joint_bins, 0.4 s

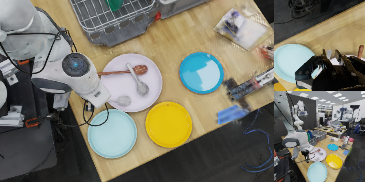R joints -13 23 1 -157 6 180 -4, 354 -86 50, -1 0 -100, 25 97 0, 35. Camera 440 -396 1073, 7 28 -96, 97 -25 0

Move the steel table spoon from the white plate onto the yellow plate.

128 127 128 128 128 128 128 93
